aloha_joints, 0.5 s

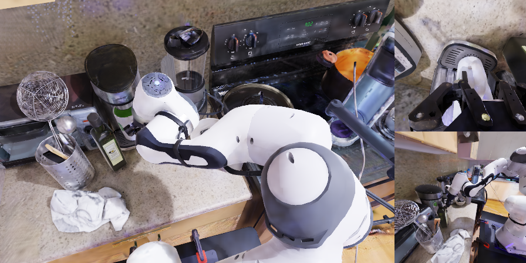R joints 85 -52 -97 -136 -72 147 9, 564 -37 127, 40 20 -89, -45 89 0, 40. Camera -12 -60 832, 57 -18 -80, -31 -95 0
[1.491, -0.916, -1.702, -2.379, -1.251, 2.559, 0.158, 0.45]

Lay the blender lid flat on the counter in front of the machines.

[1.069, -1.016, -1.404, -2.524, -1.103, 2.473, -0.047, 0.54]
